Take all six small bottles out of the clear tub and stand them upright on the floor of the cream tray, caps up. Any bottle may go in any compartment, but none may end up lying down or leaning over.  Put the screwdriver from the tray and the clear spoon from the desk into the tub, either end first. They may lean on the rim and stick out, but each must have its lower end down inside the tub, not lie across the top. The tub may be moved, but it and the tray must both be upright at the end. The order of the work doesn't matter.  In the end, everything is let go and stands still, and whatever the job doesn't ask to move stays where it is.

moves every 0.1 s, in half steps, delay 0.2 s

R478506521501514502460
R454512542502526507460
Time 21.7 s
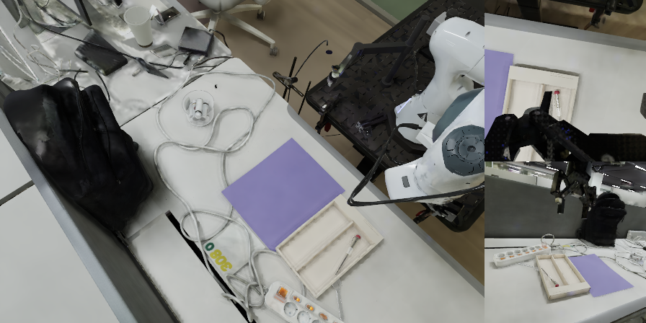C564 R605687315526596513573489433088e653577396

R420520575505546512460
R393526599506560516460
R378528618507568520465
R374526625509574521475
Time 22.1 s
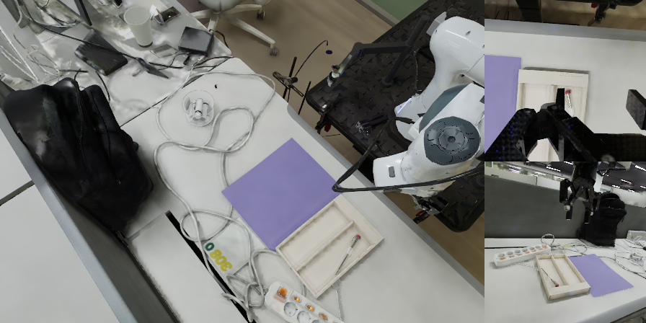C564 R598689320526596511564492423061e653577396

R376524626509574523485
R381524623509574523495
R379524622511574523500
R379526622511576521500
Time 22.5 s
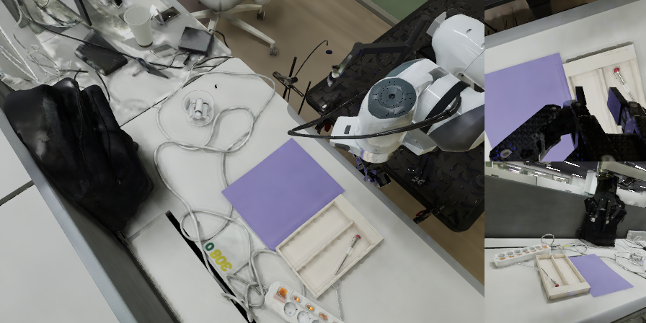C564 R579694338521598506533499406030e652577398

R377530620512576519500
R375534619512574519500
R372538618512574517500
R365536619512576517500
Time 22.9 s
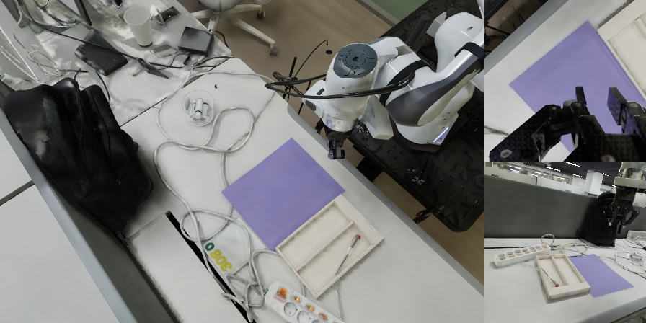C564 R561698356513599503495504400030e649577398

R361536618512576517500
R357534621512576517500
R357536619512576517500
R357536617513576516500
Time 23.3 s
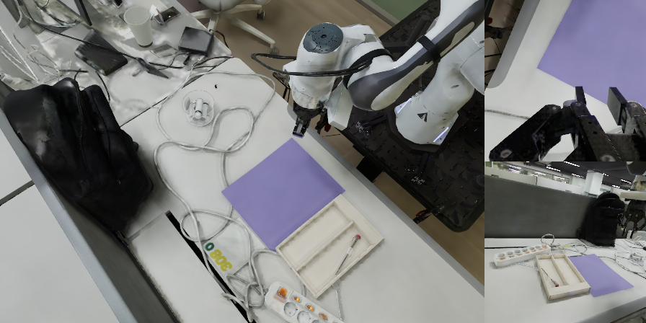C564 R543703374505600504458506409030e640578397

R357536619513576516500
R355536620513576516500
R354538622512574517500
R354538622513574516500
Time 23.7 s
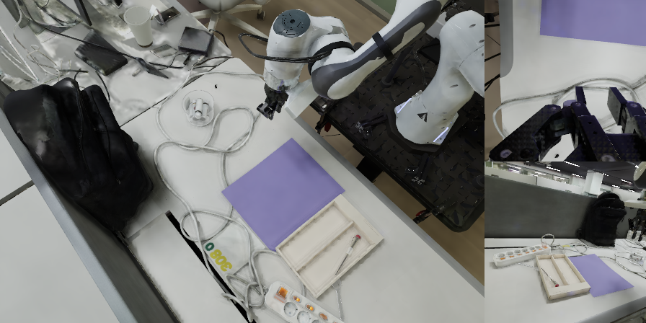C564 R525708391499600507427504432030e627581395

R352538622513574516500
R350538621512576517500
R349538619512576517500
R352540616510576517500
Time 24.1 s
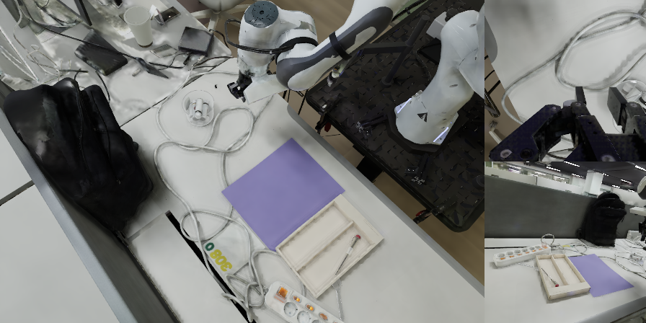C564 R506712409494599513407499464030e612588393

R371536596507564514500
R392530578505552512500
R421522552504536507500
R444512534501526504500
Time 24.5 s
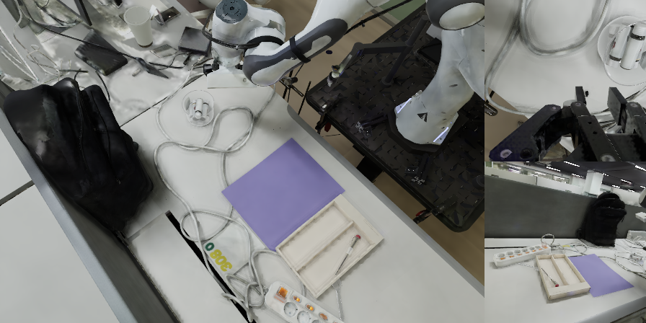C564 R488717426491597521400492497030e598598392

R465504516500518500500
R480498507498512500500
R488494505499508498500
R493494502499506498500
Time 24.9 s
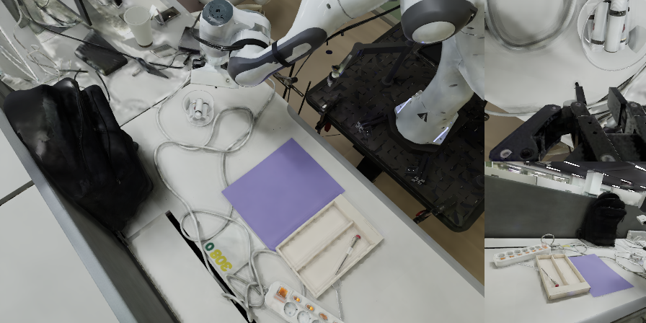C564 R481720431490597524401488508030e591605392

R495494503499506498500
R497496503499506498500
R497498503
R497500503
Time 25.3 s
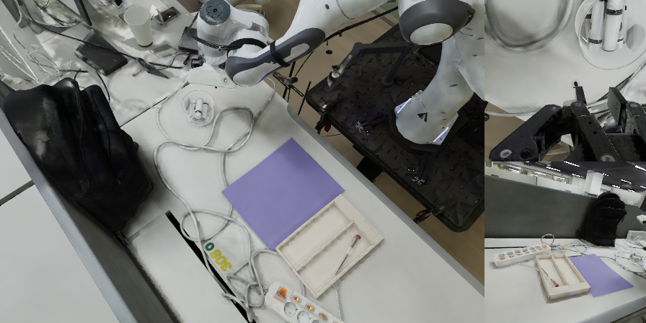C564 R480720431491597524401488510030e591606392

hold
hold
hold
hold
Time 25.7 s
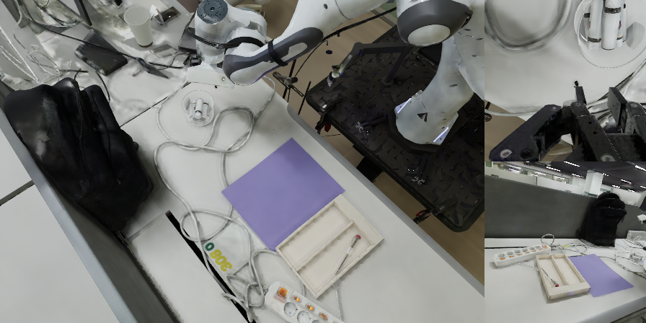C564 R480720431492597524401489512030e590606392

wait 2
R500510490513500499500
R499522479527502499500
R499544463551504494500
R497562448572504491500
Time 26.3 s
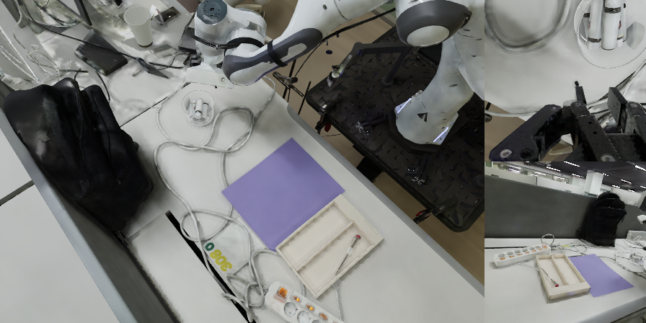C564 R480720431493597525401489512030e590607390

R492574449578502493500
R483576459578502495500
R478572488560500498500
R475564517543498500500
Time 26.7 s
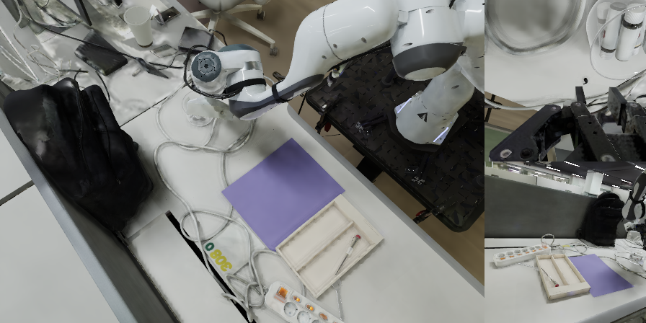C564 R482729423499586551401491513030e587616377

R475550535527496500500
R479534542516496500500
R483526537510496500500
R485524529506496501500
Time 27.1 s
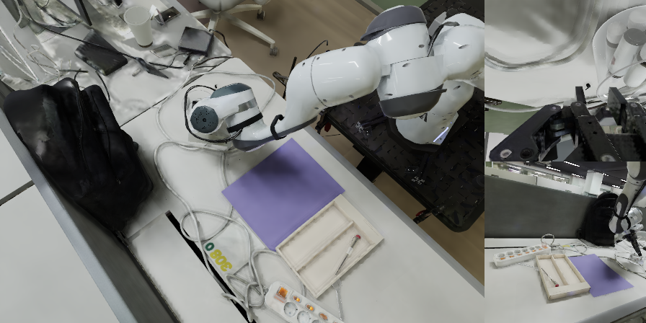C564 R481741421501575566401490512030e583631367

R486522521505496503500
R485522517503496503500
R485516511503494503500
R484510506501494502500
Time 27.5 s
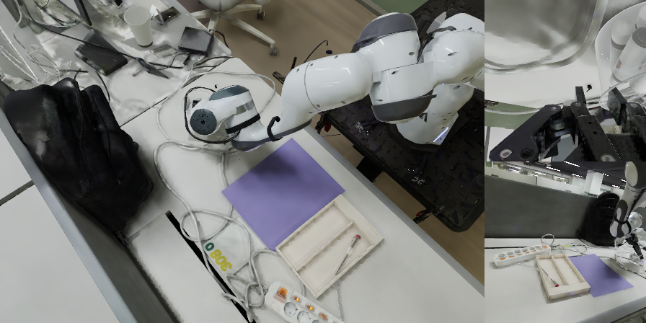C564 R481745425502573568401490513030e581635368

R484504504501494504500
R485502502501494504500
R487500503501494504500
R487500503501494502500
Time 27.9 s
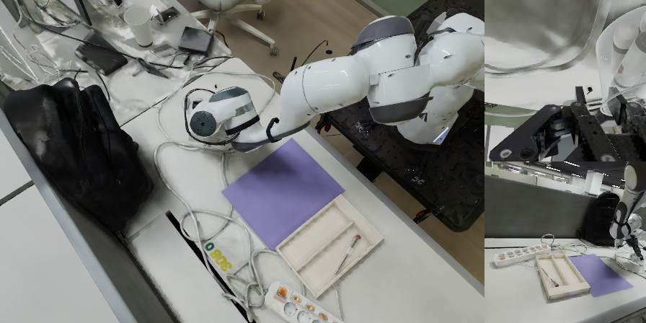C564 R481747426502572569401490513030e581637368

R491500504501494502470
R495500505501496502470
R498500501500498500473
R502500500500500500483
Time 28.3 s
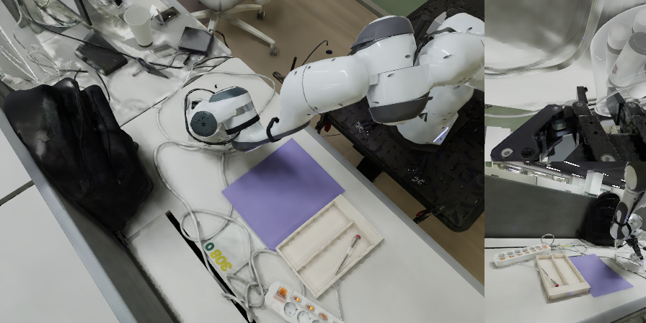C564 R479747426499572569401489511023e581637368

R502490499498500500493
R502480499498500500493
R502458499498500500493
R502436499
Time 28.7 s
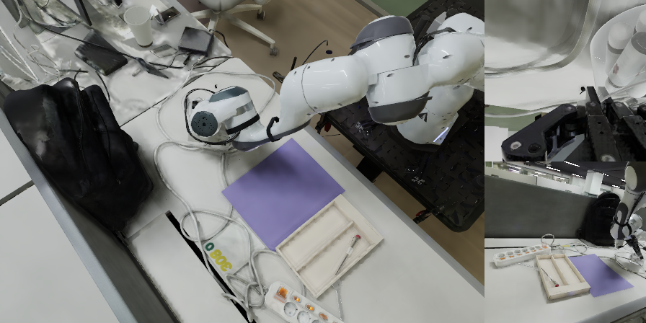C564 R479747427499572570401489510008e581637368

R504418499
R508408500
R515424500
R521444497500500494493
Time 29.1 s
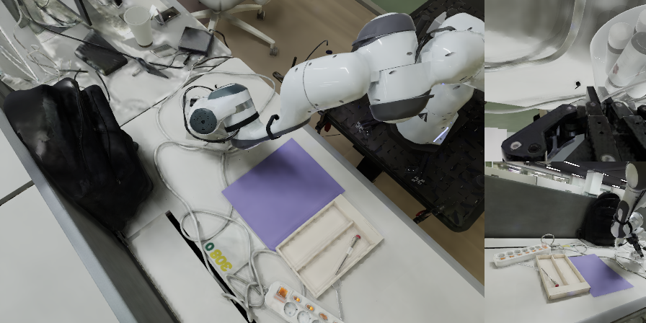C564 R477742427497572569401487510008e581635368

R526462496500500492493
R526474496502500492493
R524476496502500492493
R522474495502500492493
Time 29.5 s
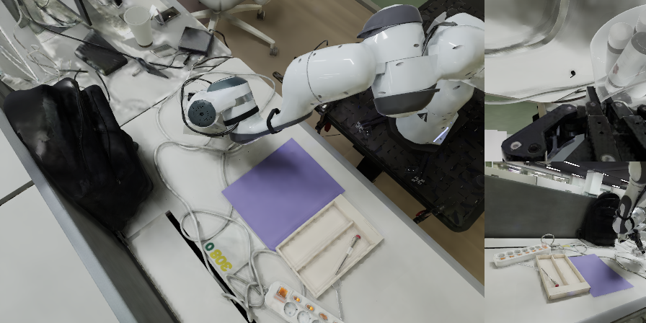C564 R476737427496573569402486510008e582631369

R517474496501500494493
R513478497
R508486500
R504496501
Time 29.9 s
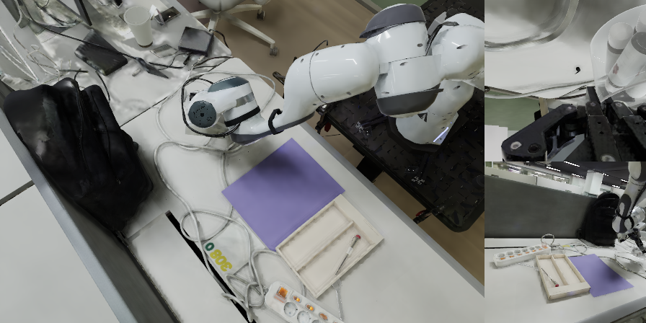C564 R478735426498572569401488510008e583630368

hold
R498506501
R496506501
R494504499
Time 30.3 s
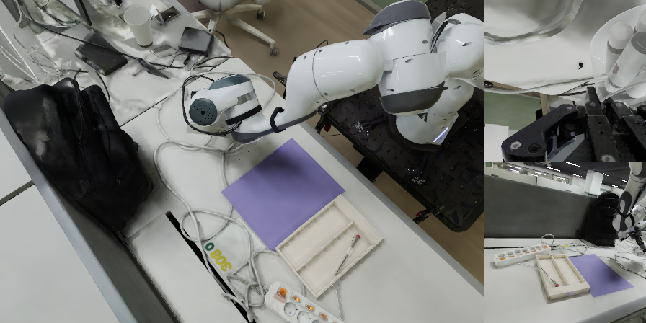C564 R480734426499572569401489510008e584628368

R494504499
R494504499
R494504499
R494504499
R494504499
R512500478494494499493
R531496456488488497493
R563488421477476494493
R597480392467470492493
R625474370459464490493
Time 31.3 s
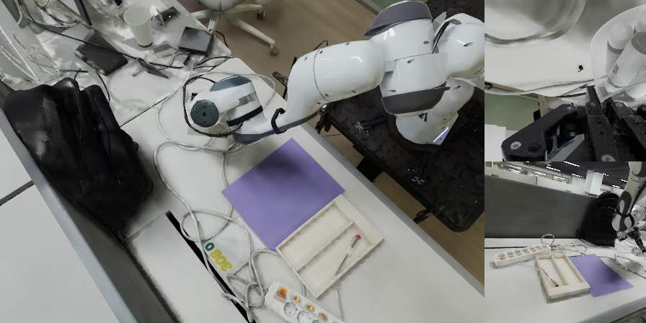C564 R480734424497573568401490507008e586626367

R644472359454460486493
R654478353450458485493
R658482354450456485493
R656484355450454487493
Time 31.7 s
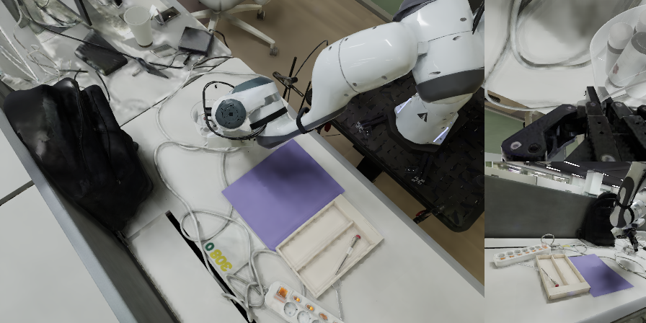C564 R492733407491583555401494492008e595612365

R653484357450454487493
R651486358449456489493
R646490359449458489493
R639498366451462490493
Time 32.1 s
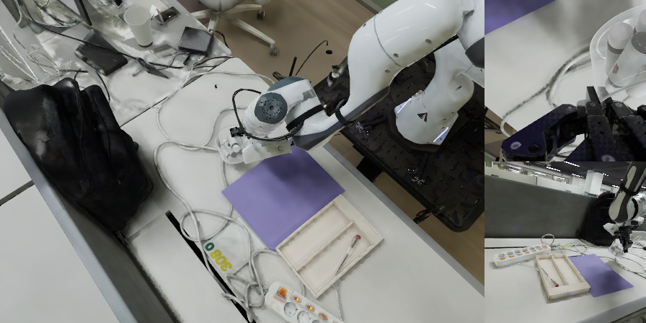C564 R511733385487593534405498470008e607597372

R630504374455466491493
R608512399455474489493
R586518420456480485493
R551520459451488480493
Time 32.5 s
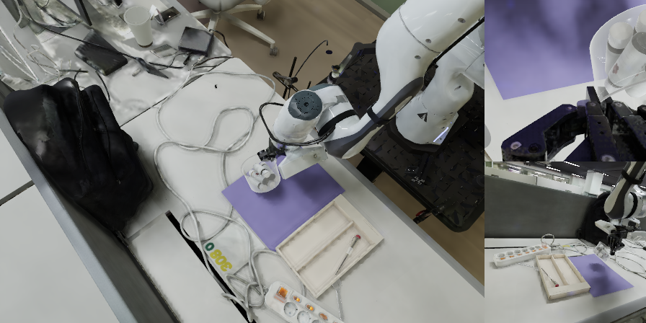C564 R530736364490599510412496453008e615590378

R521518489449494475493
R500520510446498470493
R485524517445500466493
R474530512443502463493
